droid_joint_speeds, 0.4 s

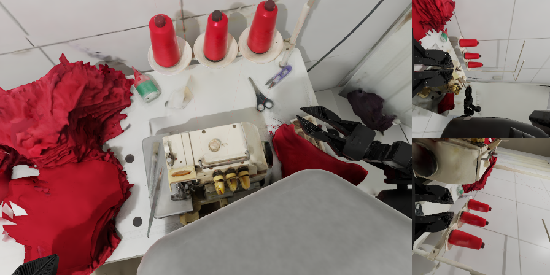R joints 24 -23 -14 -93 -21 -34 58, 371 -251 176, 67 74 1, 71 -65 27, 16. L joints 72 5 53 -135 49 -12 -79, 148 291 324, 64 -76 -9, -77 -64 0, 0. Camera 148 31 856, 29 -6 -95, -19 -98 0

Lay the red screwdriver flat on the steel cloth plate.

[0.25, 0.08, -0.19, 0.37, -0.10, 0.13, -0.25, 0.83, 0.00, 0.00, 0.00, 0.00, 0.00, 0.00, 0.00, 1.00]
